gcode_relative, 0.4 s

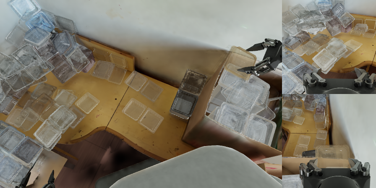R 360 -483 489, 52 32 -80, 66 -74 13, 84. L 302 327 221, 80 -23 -56, -27 -96 1, 89. Camera 99 -9 1080, 40 -15 -90, -35 -94 0

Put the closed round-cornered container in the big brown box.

T1 G91 G1 X-2.1 Y-13.4 Z-1.0 A-2.9 B3.4 C-1.7 S82.6
